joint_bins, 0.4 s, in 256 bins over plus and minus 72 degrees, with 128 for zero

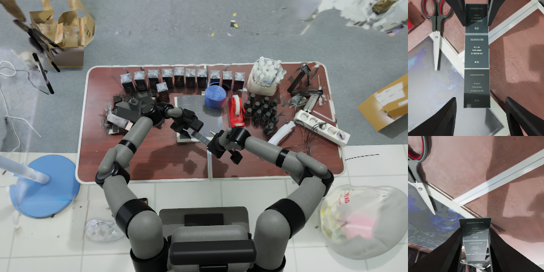R joints -49 41 -68 -106 -120 -52 -6, 408 -36 78, 23 32 -92, -80 59 0, 27. L joints -45 28 -49 -72 -6 -16 -80, 465 50 94, -29 -45 -84, -81 58 -3, 49. Camera 26 29 1272, 34 -2 -94, -2 -100 2

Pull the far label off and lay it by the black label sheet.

127 127 127 129 129 129 128 45 127 128 126 129 129 127 129 140
